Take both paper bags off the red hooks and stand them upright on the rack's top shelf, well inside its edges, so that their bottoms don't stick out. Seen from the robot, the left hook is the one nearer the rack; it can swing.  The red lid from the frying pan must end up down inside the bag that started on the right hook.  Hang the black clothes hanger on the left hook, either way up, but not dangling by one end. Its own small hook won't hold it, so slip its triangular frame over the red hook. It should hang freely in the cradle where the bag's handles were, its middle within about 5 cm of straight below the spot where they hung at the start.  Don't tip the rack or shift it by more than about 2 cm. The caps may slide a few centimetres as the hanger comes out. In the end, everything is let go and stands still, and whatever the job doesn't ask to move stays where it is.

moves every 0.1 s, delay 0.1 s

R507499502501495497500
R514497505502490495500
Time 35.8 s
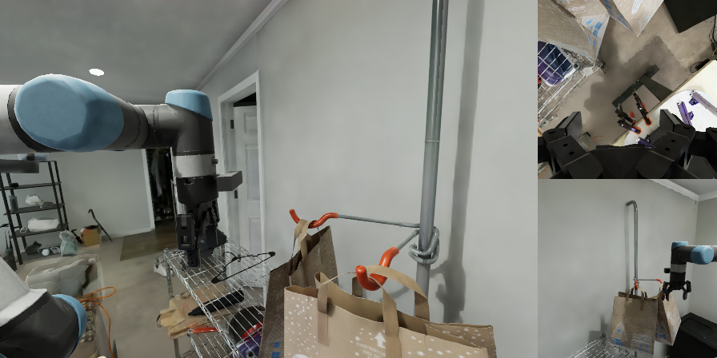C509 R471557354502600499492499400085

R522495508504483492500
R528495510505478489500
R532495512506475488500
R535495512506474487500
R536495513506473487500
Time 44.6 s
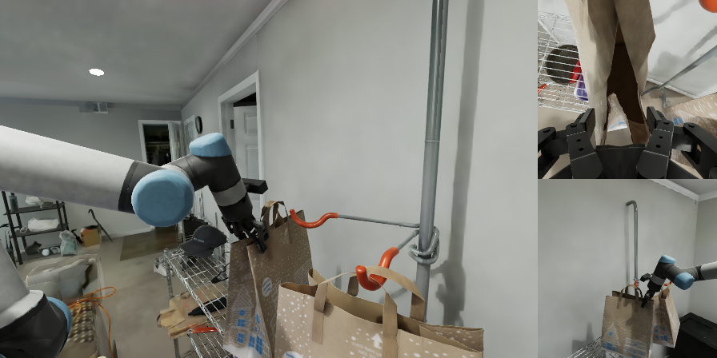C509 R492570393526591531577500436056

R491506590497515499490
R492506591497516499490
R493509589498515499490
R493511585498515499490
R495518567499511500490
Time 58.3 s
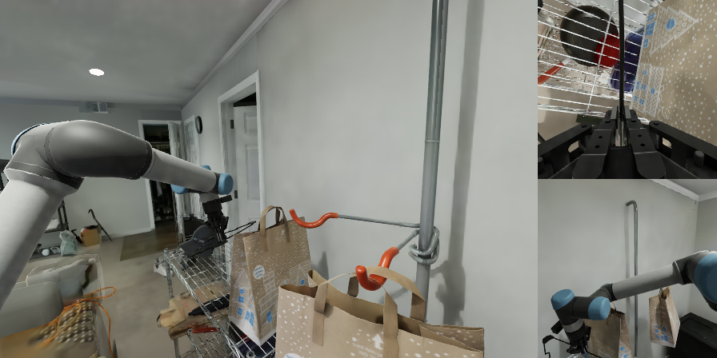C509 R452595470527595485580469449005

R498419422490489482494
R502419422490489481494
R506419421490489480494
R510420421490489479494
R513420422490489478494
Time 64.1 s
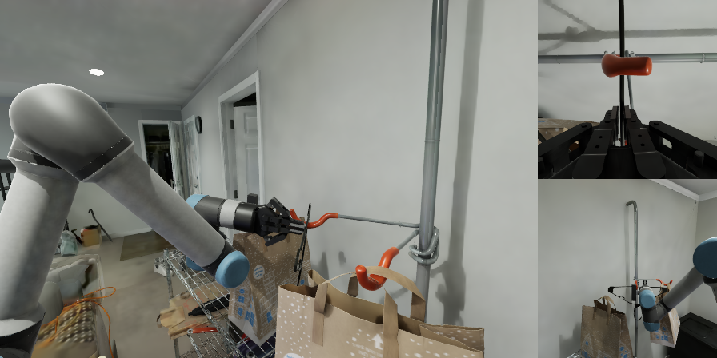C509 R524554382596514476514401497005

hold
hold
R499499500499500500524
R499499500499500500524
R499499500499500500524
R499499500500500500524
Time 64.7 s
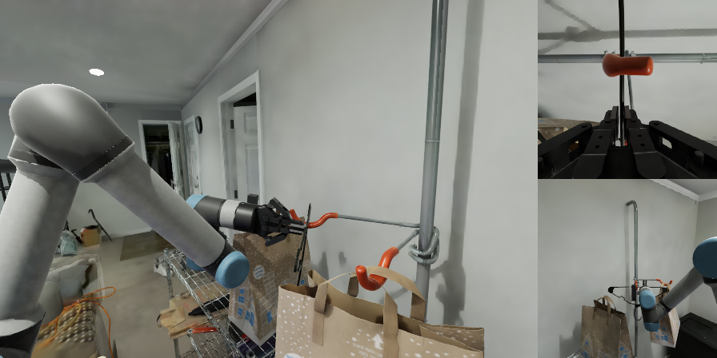C509 R524554382596514476514401498010

R499499500500500500514
hold
R488497503
R478495506
R466492509
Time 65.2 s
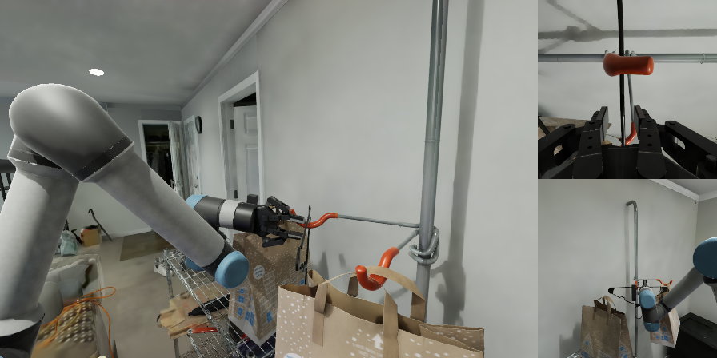C509 R523554382596514475514401498029

R457489512
R452478513499496504500
R450468514497493507500
R459450511493486515500
R469435507489480521500
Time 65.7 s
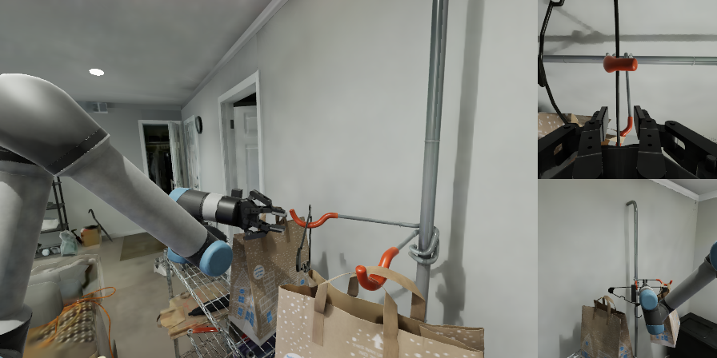C509 R511549386596516478517401500029

R484433493487475526500
R495436480485472530500
R508451458485471531500
R518464442485471531500
R526478428486472530500
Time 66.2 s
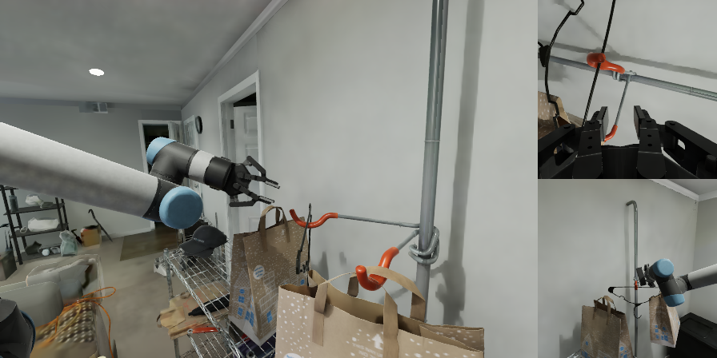C509 R507531383592540497540411521029

R532488420486474529500
R535494415487475527500
R537497413488475526500
R539499412488475526500
R541500412489476526500
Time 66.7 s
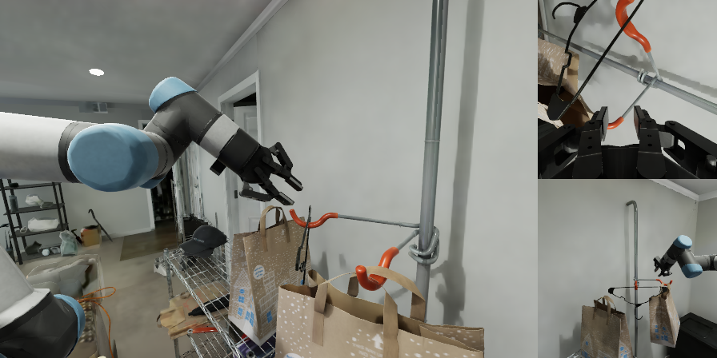C509 R518528360573567511555432548029

R545503415488476526500
R549507419488476526500
R556514428488476526500
R562520436488476526500
R567526449489477525500
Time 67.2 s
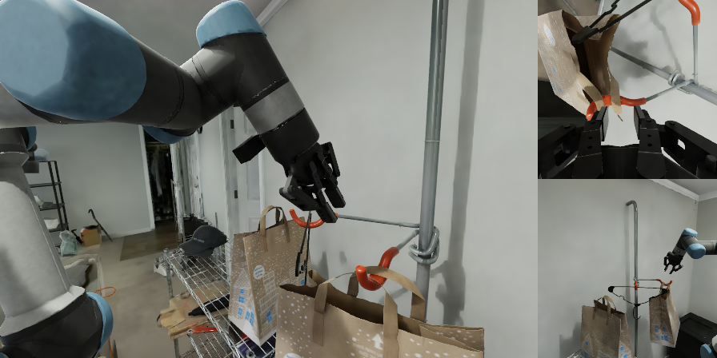C509 R532530336548586516556456570029

R572531460489478524500
R574536471490480522500
R575539480490481521500
R575541487491482519500
R575542492491482519500
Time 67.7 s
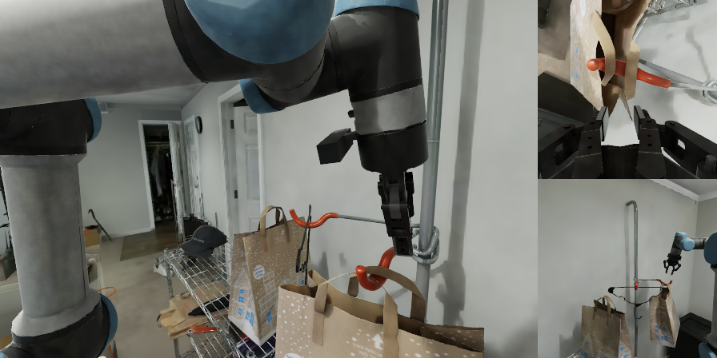C509 R553539324522597513546478586029

R567545499491483518500
R560548504491484517500
R544548511492486515500
R531547516493487513500
R519535514495491510500
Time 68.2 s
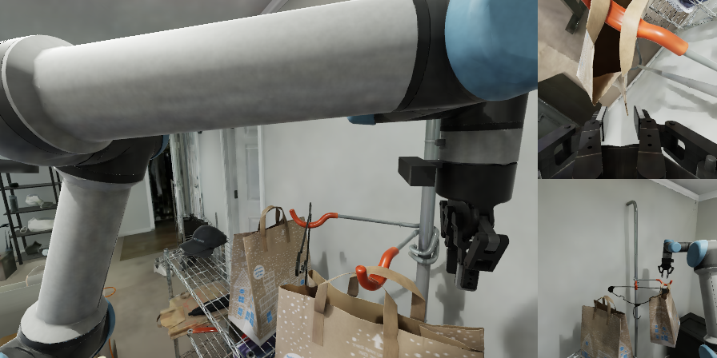C509 R572553324502600506534494594029

R510524510497494506500
R506514506499497504500
R503507503
R502504502
R501502501
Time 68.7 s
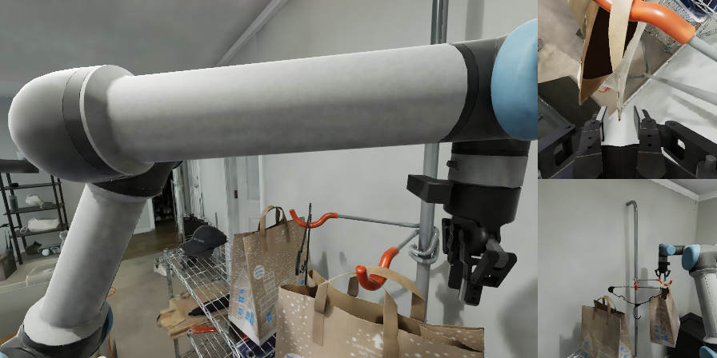C509 R576560327495600503528499596029

hold
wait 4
R499512499
R498525499500500499500
R497535499
R496541499
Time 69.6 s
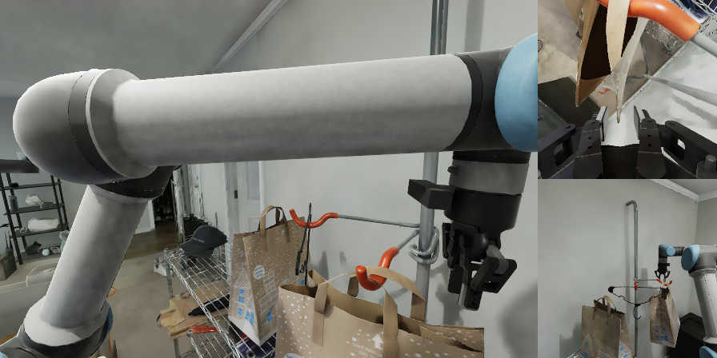C509 R576563327494600503528499596029

R496540499
R496537499
R496534499
R497532499
R497523499
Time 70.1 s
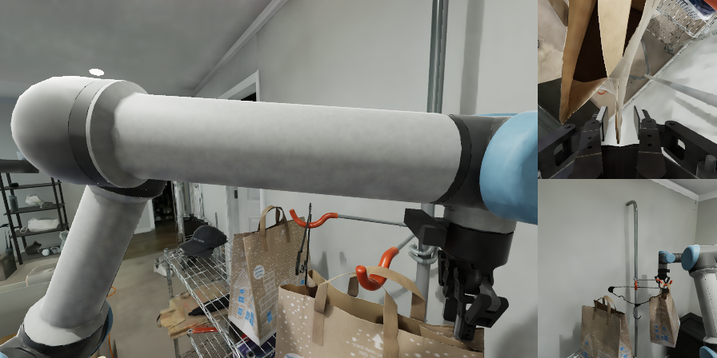C509 R575575328495600503527499596029

R498515499
R498509499
R499505499
R499503499
hold
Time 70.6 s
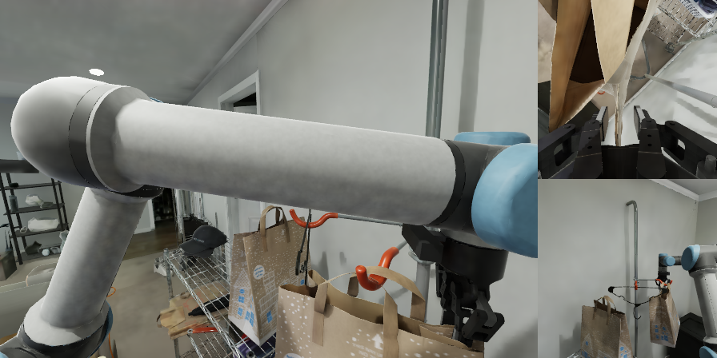C509 R575580328495600503527498596029

hold
hold
hold
hold
hold
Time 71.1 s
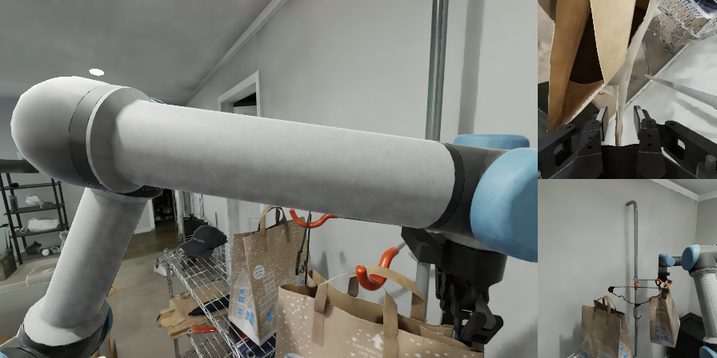C509 R574580328495600503528498596029

R500498499
R500498500500501499470
R500498500500501499470
R500498500500501499470
hold
R500499500500500500483
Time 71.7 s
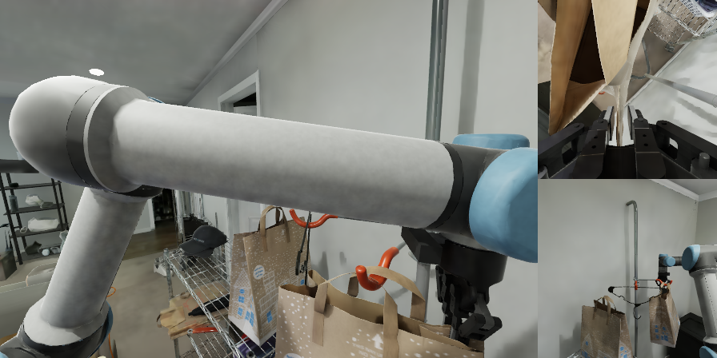C509 R574580327496600503528498596015

R500499500500500500488
R500500500500500500488
R500500500500500500488
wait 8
R503490497495500496490
R506481493490500493490
R508469489484500488490
R510461487480500485490
R508456487480500485490
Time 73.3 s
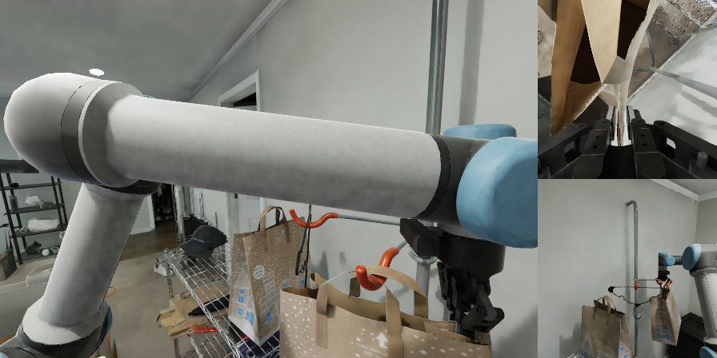C509 R576576325501600496529503596012

R505453487480500485490
R498453485483500487490
R492455484485499489490
R479466478490499492490
R468476473493499495490
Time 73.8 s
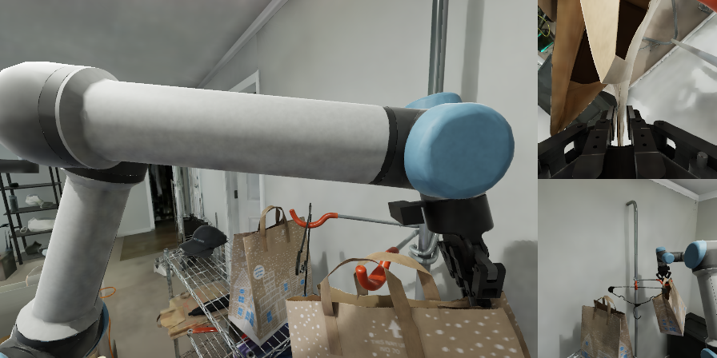C509 R577563320515596477530517594012

R459486468496500497490
R453492464
R449495461499500500490
R446497460501500501490
R440494458504500503490
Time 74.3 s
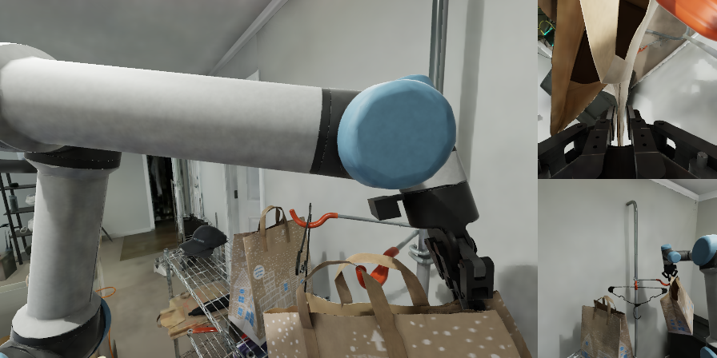C509 R565558311519594473531520593012

R435492456506500505490
R426485463512502507490
R419478472518504509490
R414470492525509510490
R411463511530513510490
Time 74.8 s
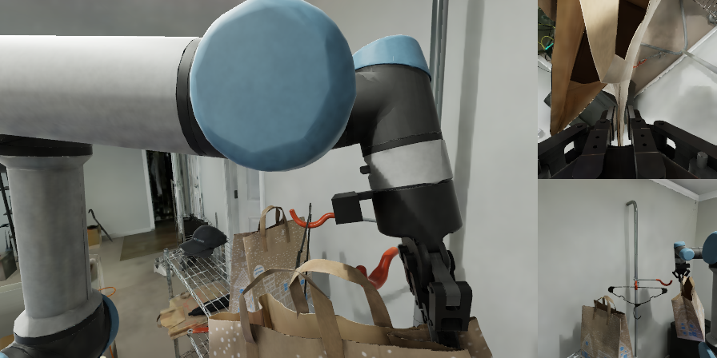C509 R545554299513597482531514594012

R410463534530515509490
R410465551528517508490
R412472566522517506490
R413480575517516504490
R415488582511515502490
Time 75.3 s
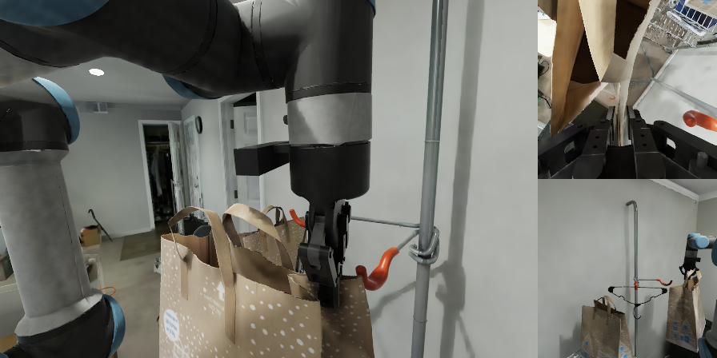C509 R518543308504600509545490589012

R417494587506514501490
R418498590503513501490
R418500591502513501490
R418501592501513501490
R418502592501513501490
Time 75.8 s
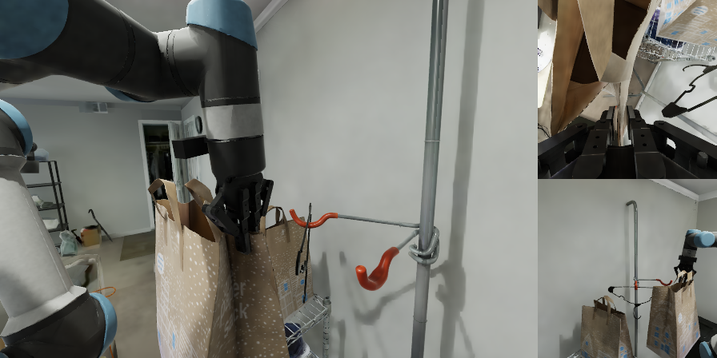C509 R493541334505599515558485580012

R418502592501513500490
R418503591500513500490
R419504591501513500490
R419505591502514500490
R421508592503516500490
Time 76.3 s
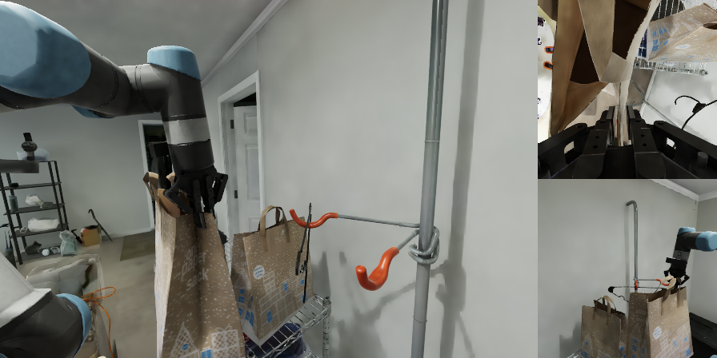C509 R469541362507599515569484571012

R423510592504518500490
R425514593506520500490
R427517593507522500490
R429521594509523500490
R431524594511525500490
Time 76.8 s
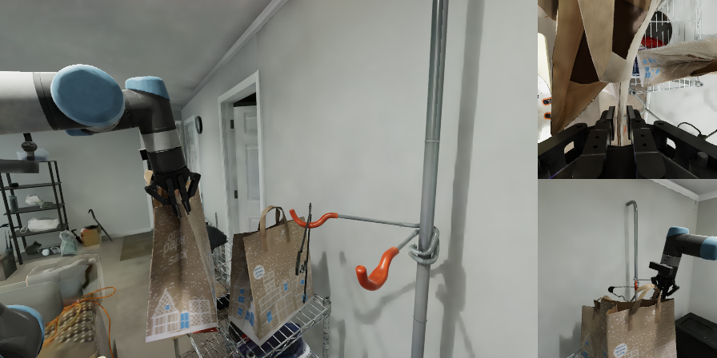C509 R446544390510598519581481555012

R433527594512527499490
R434529594513529499490
R436532594514530499490
R437533593515531499490
R438536593516531498490
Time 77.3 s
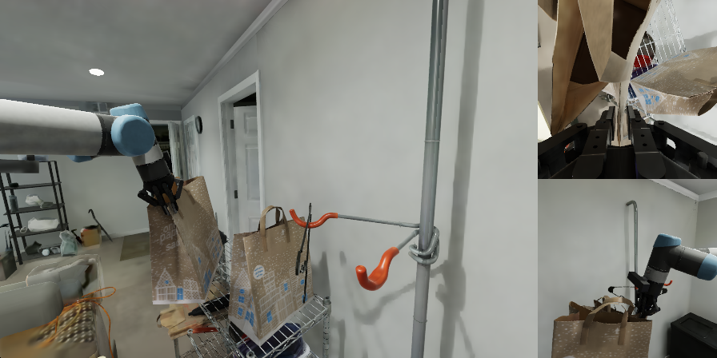C509 R427551418518595527593475527012

R440538593517531498490
R447545591521530495490
R454552589524529493490
R468563580528526489490
R480572572531523485490
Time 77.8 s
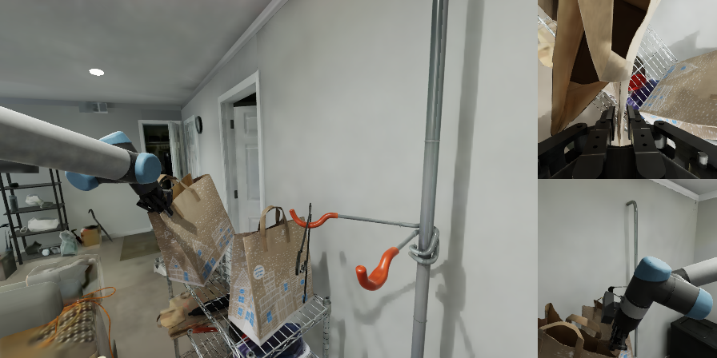C509 R411563445532587537595469491012

R495581559533519481490
R507587547534515478490
R516590537535512476490
R522592529535511475490
R525594523534509475490
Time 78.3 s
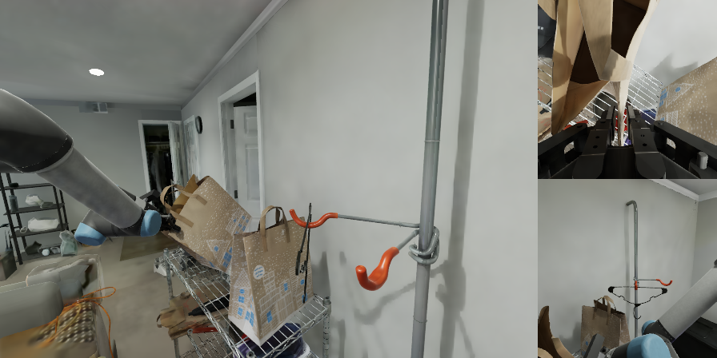C509 R410585464555563555583460461012

R527596520533508474490
R527598516531506474490
R526598513530505475490
R524596509527503476490
R523593506524501478490
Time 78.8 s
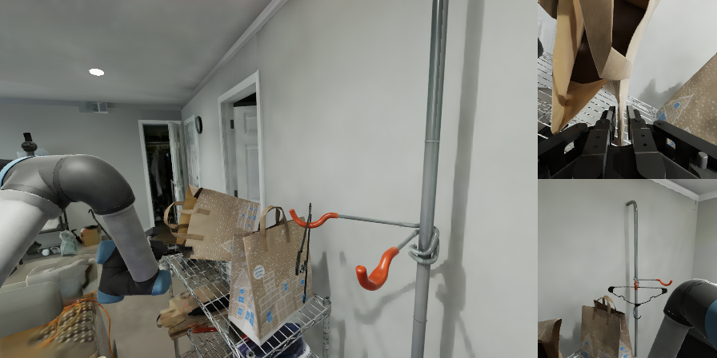C509 R418611473571527565570457442012

R521590504521500480490
R521586503519499481490
R519580503517499483490
R517575503515499484490
R513563502511499488490
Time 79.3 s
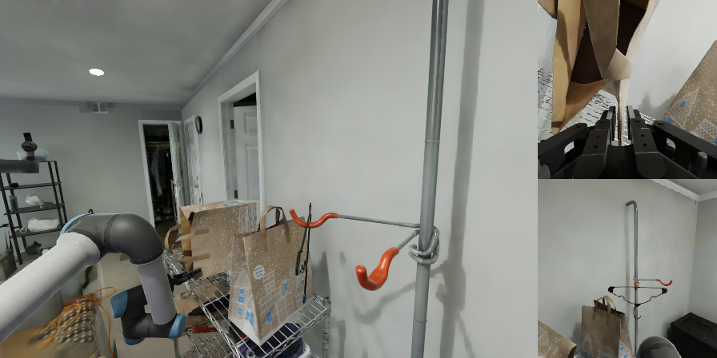C509 R425636476573497568561458433012

R509552501507500492490
R505536500504500495490
R503524499
R501514499
R501509498
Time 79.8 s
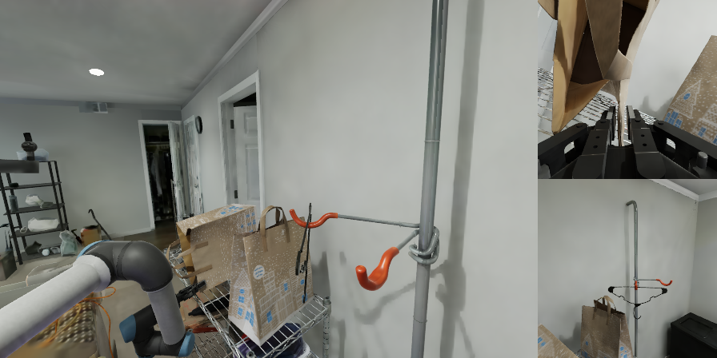C509 R427649476572485568558459429012

R500506498
R500505499
R500503499
hold
hold
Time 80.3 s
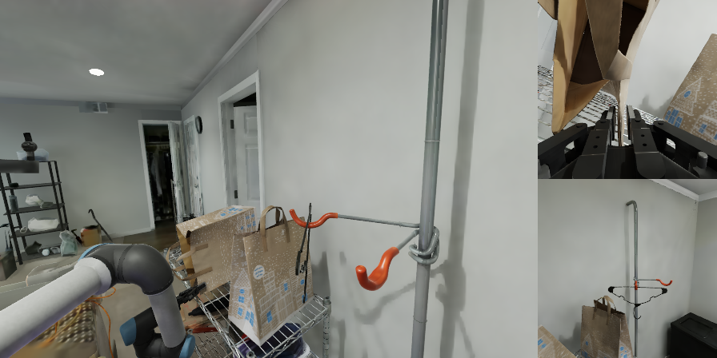C509 R427651476572484568557459429012

hold
hold
R500499500500500500528
R500499500500500500528
R500499500500500500528
R500499500500500500528
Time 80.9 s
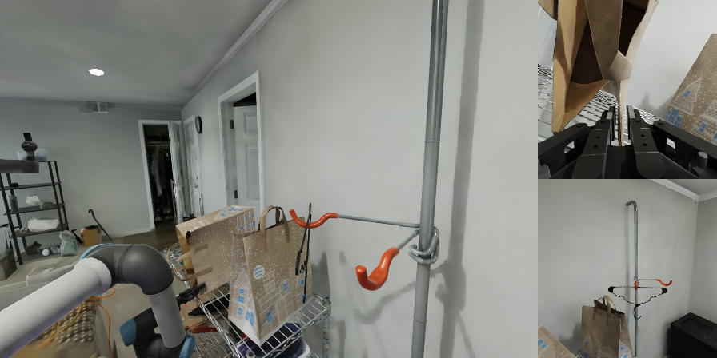C509 R427651476572484568557459429016

R492499493496500505520
R484500486493500509500
R473504478492501517500
R465507473493501523500
R462514476502503528500
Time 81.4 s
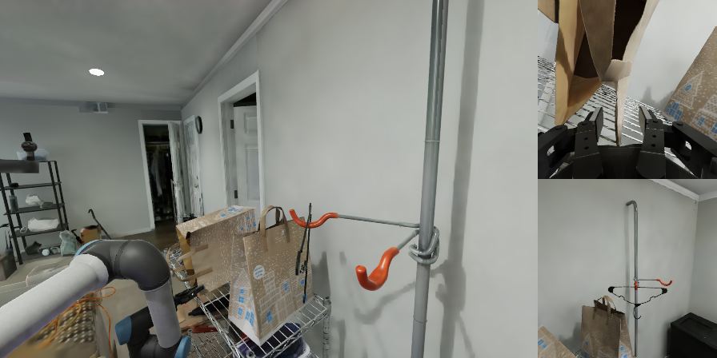C509 R425652473573493568560459431040

R461520481510505532500
R463524486517508534500
R465527491522509535500
R467529494525510535500
R468531495526511535500
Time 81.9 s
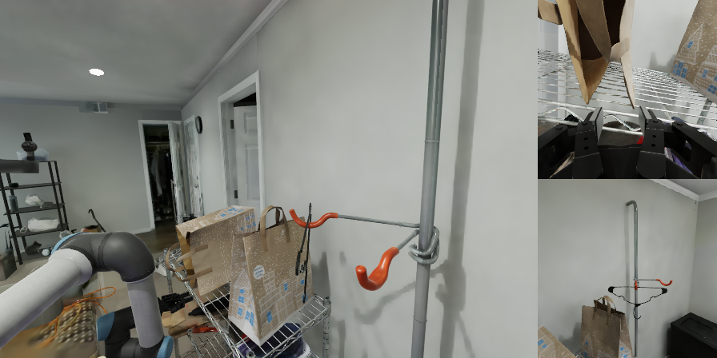C509 R414659467576512564565487426040

R472536495527511534500
R476541495527512534500
R492551493525512531500
R507560492522512528500
R527564491516511520500
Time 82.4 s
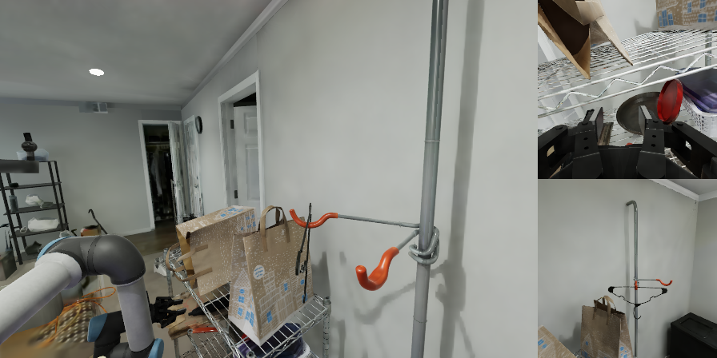C509 R407670466577522560553530421040

R542566491511509513500
R553567491506508508500
R559566491504507505500
R562566490502507503500
R563565490502507503500
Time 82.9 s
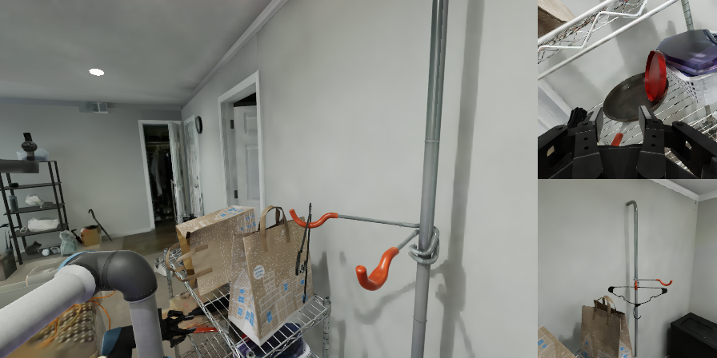C509 R419689464579527555540546421040

R558560491502506502500
R553555491501505502500
R538540493501504501500
R525526495
R514515497
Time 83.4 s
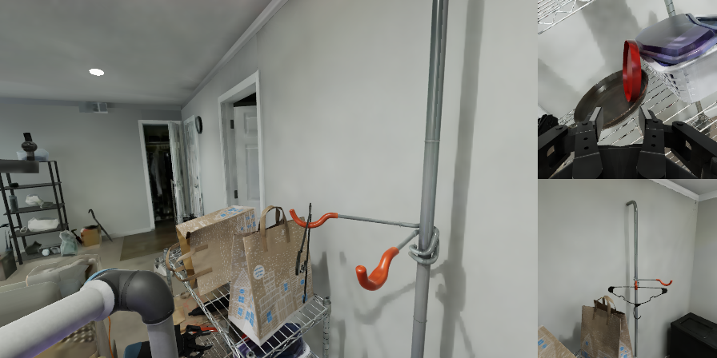C509 R436706461581528551534548419040

R507508498
R503505499
R501503499
R500502499
hold
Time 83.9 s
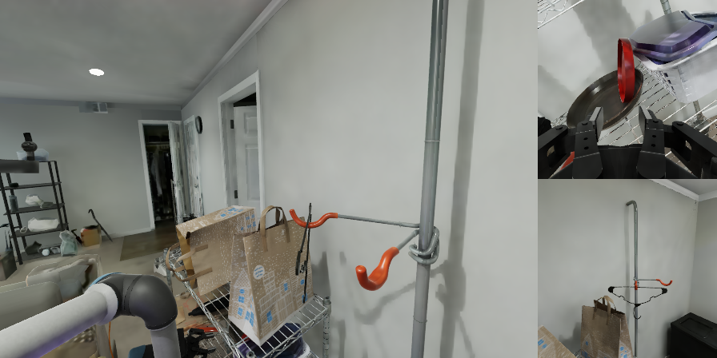C509 R438708461582528550533548419040

hold
hold
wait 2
R510503504500499500533
R521506509499499500533
R534511514499499499533
